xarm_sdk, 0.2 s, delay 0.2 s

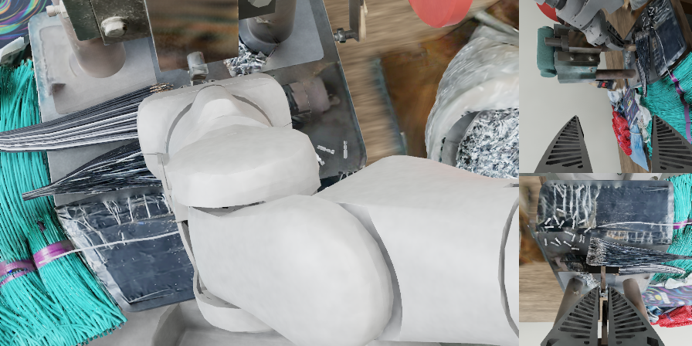R 585 67 100, 53 18 -83, -32 95 0, 14. L 368 265 226, 94 0 -35, -35 1 -94, 119. Camera 301 -3 803, 30 2 -95, 10 -99 1
right.set_servo_cartesian([584.9, 66.8, 99.9, 179.7, 34.4, -161.5])
right.set_gripper_position(98)
left.set_servo_cartesian([368.1, 264.7, 225.7, -110.2, 0.4, -89.9])
left.set_gripper_position(840)

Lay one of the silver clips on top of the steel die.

right.set_servo_cartesian([583.3, 66.1, 96.7, 179.9, 34.0, -161.2])
right.set_gripper_position(84)
